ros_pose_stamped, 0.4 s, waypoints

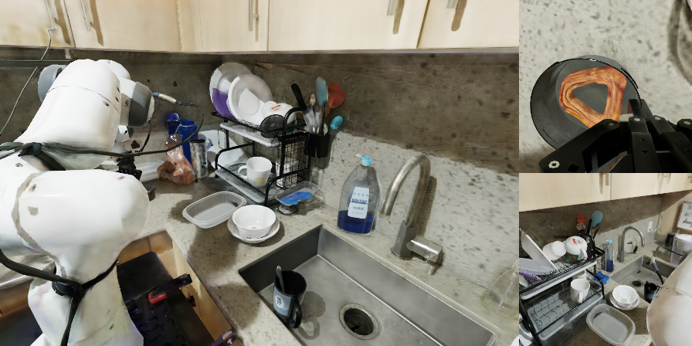R 280 664 39, 7 -14 -99, -41 90 -15, 3. Camera 8 -404 562, 63 66 -41, 73 -69 2
pose: {position: {x: 0.2796, y: 0.6645, z: 0.0387}, orientation: {x: -0.214, y: 0.974, z: -0.074, w: 0.017}}
gripper: {position: 0.0033}

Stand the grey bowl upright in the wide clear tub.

pose: {position: {x: 0.2843, y: 0.6507, z: 0.0997}, orientation: {x: -0.235, y: 0.969, z: -0.078, w: 0.017}}
gripper: {position: 0.0001}
